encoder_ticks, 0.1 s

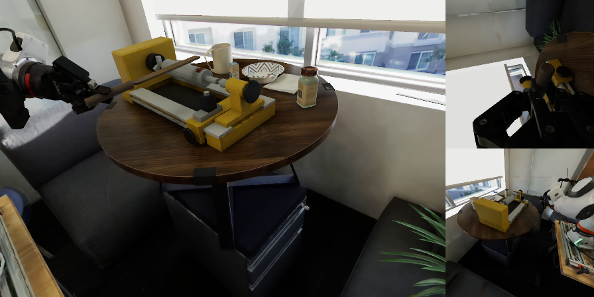R joints 23 -24 7 -166 -82 103 60, 389 -57 169, 50 -83 -23, 0 27 -96, 20. Camera 218 -588 370, 54 59 -60, 67 -73 -11
2314,1777,2126,159,1113,3220,2728,20

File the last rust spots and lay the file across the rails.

2310,1805,2128,174,1113,3210,2741,0
